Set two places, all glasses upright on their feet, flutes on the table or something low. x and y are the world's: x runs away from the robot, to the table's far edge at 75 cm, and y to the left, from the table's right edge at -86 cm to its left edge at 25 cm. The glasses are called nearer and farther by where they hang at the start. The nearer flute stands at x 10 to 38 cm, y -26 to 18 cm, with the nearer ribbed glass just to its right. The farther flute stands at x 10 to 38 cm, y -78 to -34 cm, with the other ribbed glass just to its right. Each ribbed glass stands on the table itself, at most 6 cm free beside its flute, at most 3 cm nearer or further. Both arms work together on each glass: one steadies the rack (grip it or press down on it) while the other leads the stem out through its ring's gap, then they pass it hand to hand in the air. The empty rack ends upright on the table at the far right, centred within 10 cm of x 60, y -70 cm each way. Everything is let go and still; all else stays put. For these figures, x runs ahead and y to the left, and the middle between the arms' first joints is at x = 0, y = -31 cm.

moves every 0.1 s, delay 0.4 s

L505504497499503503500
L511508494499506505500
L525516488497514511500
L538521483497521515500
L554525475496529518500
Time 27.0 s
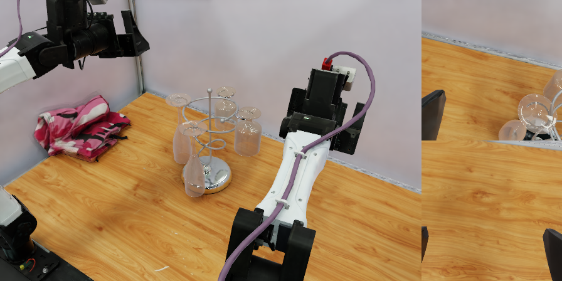C538 R562630423540544581590500456093 L452603479546516587588479457093

L562523470497534518500
L564517467499535516500
L564516466500535514500
L557513469500531511500
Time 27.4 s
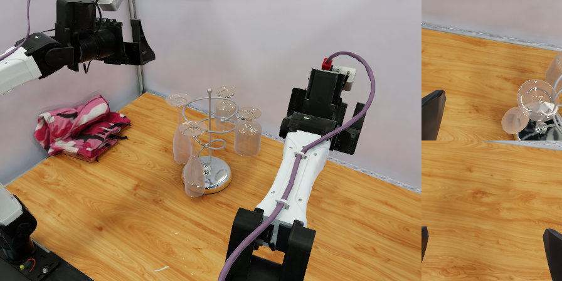C538 R562630423540544581590500456093 L460611477554527580584487447093

L551510472501527508500
L538503479501521505500
L529497484502516502500
L518491489502510499500
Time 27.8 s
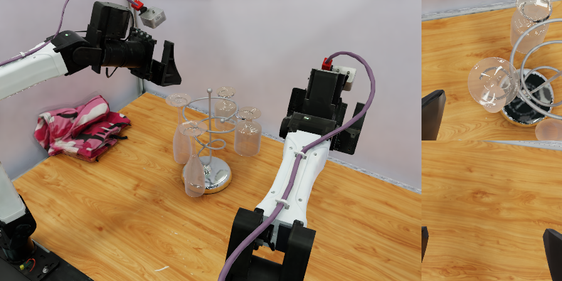C538 R562630423540544581590500456093 L479620469570541558565497424093

L512488492503507498500
L509486493502505497500
L508486495502504497500
L507486495502504497500
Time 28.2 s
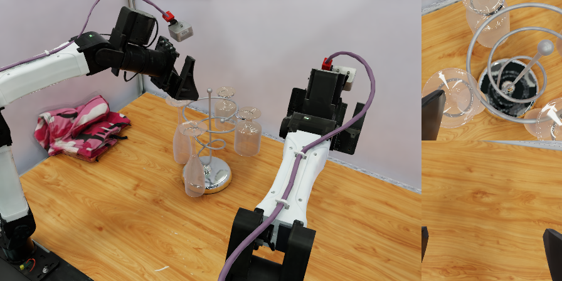C538 R562630423540544581590500456093 L488625465575546546553500415093

L507487495502504497500
L507487495502503497500
L507487495502503497500
L506488496502503497500
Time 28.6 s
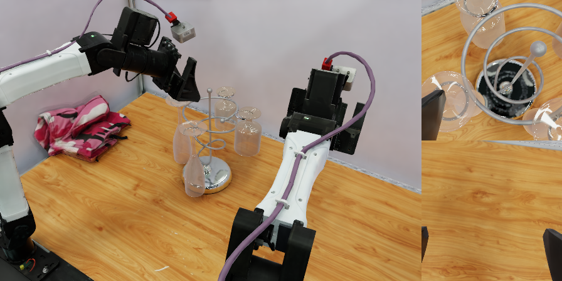C538 R562630423540544581590500456093 L488625464576546546552500414093

L504492498501502498500
L502496500
hold
hold
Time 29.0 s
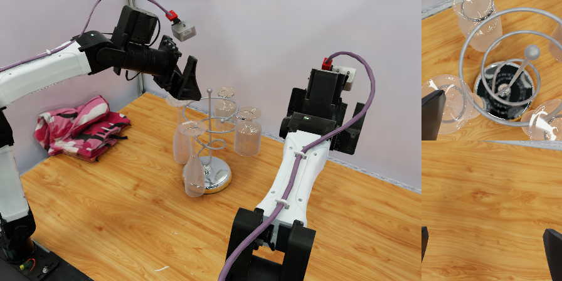C538 R562630423540544581590500456093 L490623463578544544550500413093

hold
hold
L504502502501499499491
L508503503502499498491
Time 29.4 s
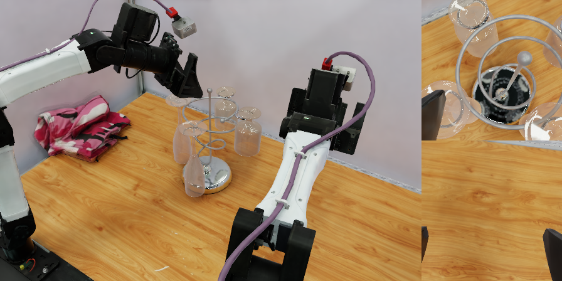C538 R562630423540544581590500456093 L490622463579544544549500413093

L516510503502499498475
L523518503502499497481
L526529504501498498468
L526538505500498499480
L522540508500497500477
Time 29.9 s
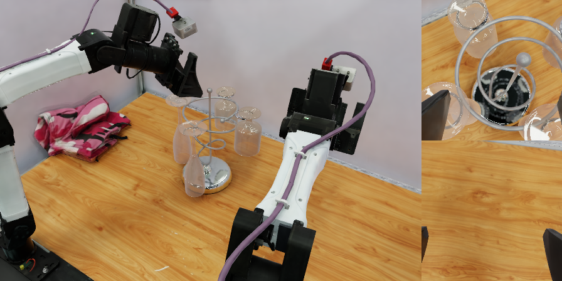C538 R562630423540544581590500456093 L492621463580542544548500412080

L518538509500497500490
L512531508500496500493
L508525507500496500500
L504517505500496500500
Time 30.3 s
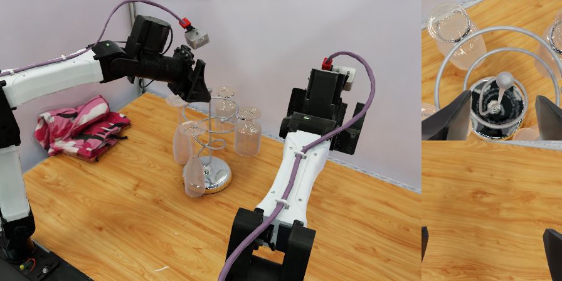C538 R562630423540544581590500456093 L500630462581542541545500411046

L501513504499496500500
L499510503499496500500
L498511503499497501500
L498511503499497501500
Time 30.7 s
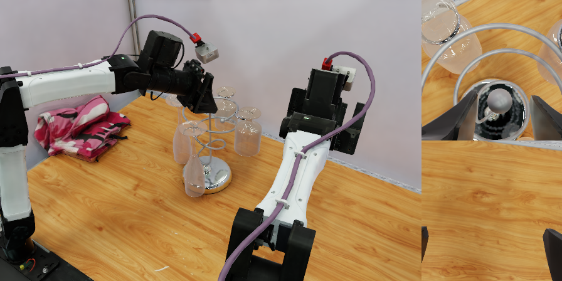C538 R562630423540544581590500456093 L503637463580543541546501411040

L498511503499497501500
L498510503499497501500
L499506502
L500502501
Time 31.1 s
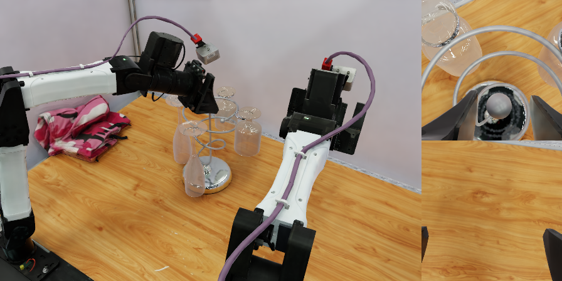C538 R562630423540544581590500456093 L503637464580543542546501411040

hold
hold
hold
hold
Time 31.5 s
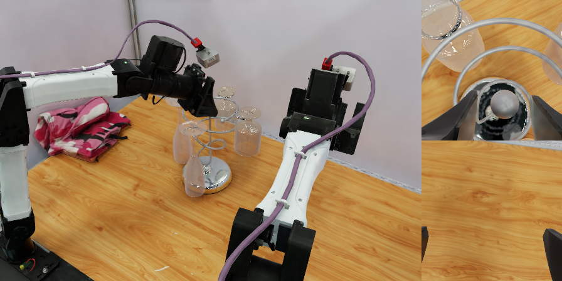C538 R562630423540544581590500456093 L503640464579544543548501412040

L500500499500500500460
L500500500500500500460
L500500500500500500474
L500500499499501500495
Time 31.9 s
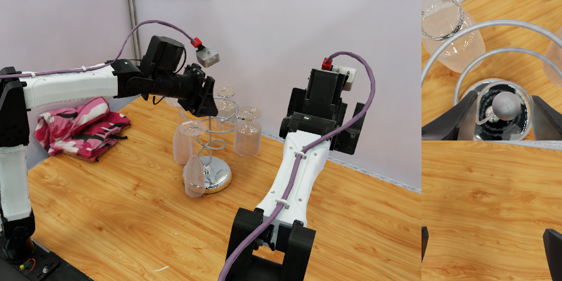C538 R562630423540544581590500456093 L503640464579544544548500412040

L500500499499501500495
L500500499499501500495
L501496500500501498495
L503492500501501497495
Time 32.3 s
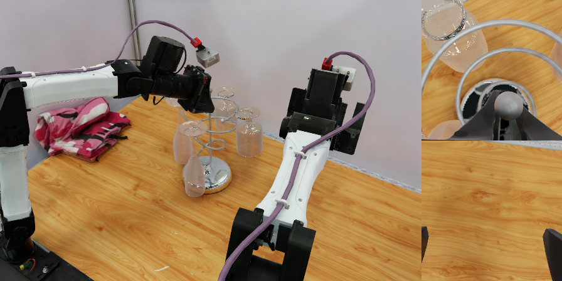C538 R562630423540544581590500456093 L503640465578544545549501413005

L504486501502501494495
L505480502504501492495
L505475502504501491495
L505470502505501489495
L503464501505501490495
L502458500505501490495
L502449500505501489495
L501441500506501488495
L501432500506501487495
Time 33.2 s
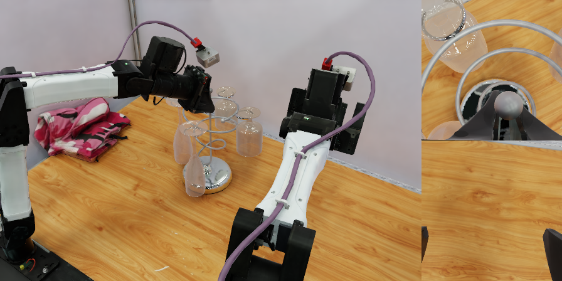C538 R562630423540544581590500456093 L503640465578543545549501413006

L502423500507500486495
L504424501508500484495
L505425502509500483495
L505425503510500481495
L506425503510500481495
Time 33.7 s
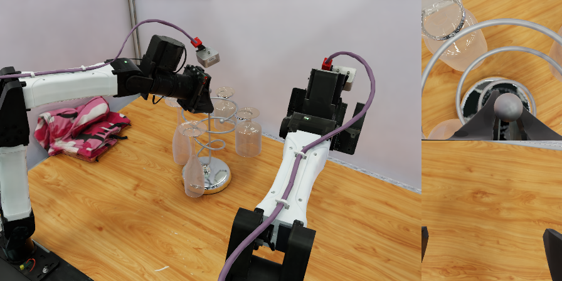C538 R562630423540544581590500456093 L502640464577547544549501413005

L506425503510500481495
L506425503510500481495
L507426504510500480495
L508427505511500480495
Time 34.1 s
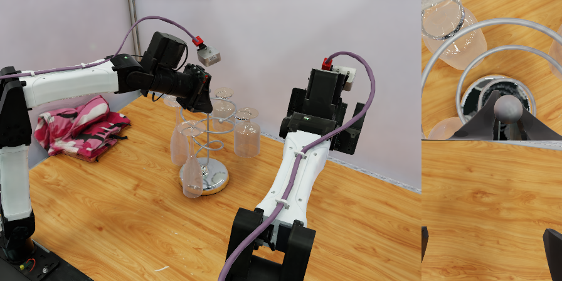C538 R562630423540544581590500456093 L502640464576548543549501413005

L510429506512500480495
L511425504513499478495
L511424502514498478495
L511432491513497479495
